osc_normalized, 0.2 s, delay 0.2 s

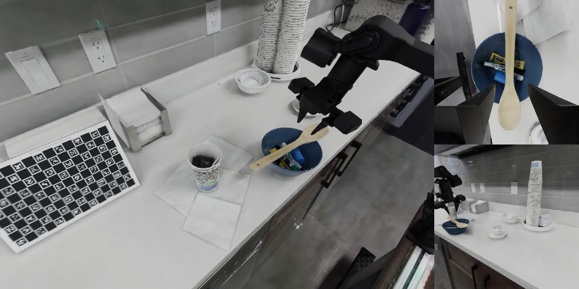R 370 108 156, 15 20 -97, 98 -11 13, 46. Camera 177 588 563, 52 -45 -73, -65 -76 0

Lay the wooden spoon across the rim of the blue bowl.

[0.002, 0.000, 0.004, -0.001, -0.006, -0.002, -0.08]
